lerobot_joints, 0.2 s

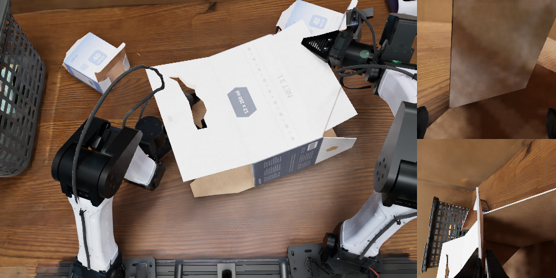R joints -19 108 67 -1 -70 33, 457 -239 183, 55 80 -23, 9 -33 -94, 3. L joints -23 125 34 82 25 -13, 383 0 69, 65 -75 -14, -70 -65 30, 90. Camera 9 -30 870, 33 4 -94, -7 -99 -7
{"right_j1.pos": -19.3, "right_j2.pos": 108.1, "right_j3.pos": 66.8, "right_j4.pos": -0.8, "right_j5.pos": -69.9, "right_j6.pos": 33.3, "right_grip.pos": 3, "left_j1.pos": -23.5, "left_j2.pos": 125.4, "left_j3.pos": 34.3, "left_j4.pos": 81.9, "left_j5.pos": 25.2, "left_j6.pos": -13.1, "left_grip.pos": 88}

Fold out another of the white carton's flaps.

{"right_j1.pos": -19.3, "right_j2.pos": 108.1, "right_j3.pos": 66.8, "right_j4.pos": -0.8, "right_j5.pos": -69.9, "right_j6.pos": 33.3, "right_grip.pos": 0, "left_j1.pos": -25.2, "left_j2.pos": 130.3, "left_j3.pos": 40.8, "left_j4.pos": 81.1, "left_j5.pos": 23.8, "left_j6.pos": -12.2, "left_grip.pos": 89}
